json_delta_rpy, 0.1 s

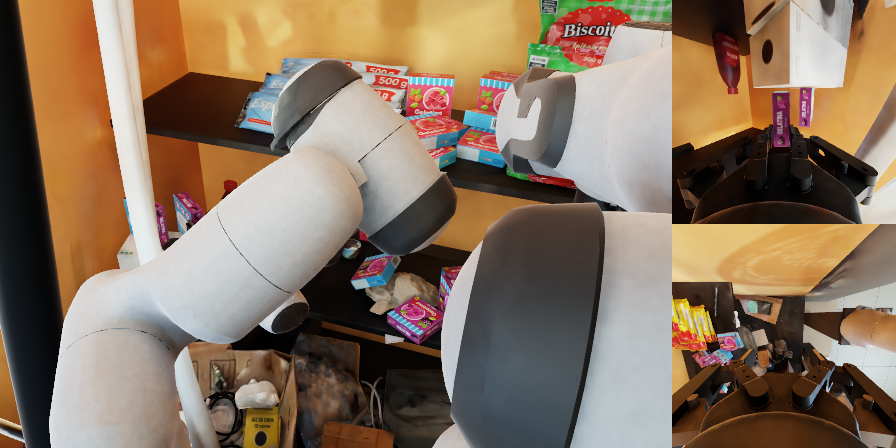R 332 -215 771, 0 0 -100, -100 0 0, 85. L 519 465 602, 55 83 1, -83 55 1, 24. Camera -328 -134 1264, 78 29 -55, 35 -94 0

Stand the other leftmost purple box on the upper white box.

{"left": {"position": {"x": 0.1, "y": 0.1, "z": -2.2}}}
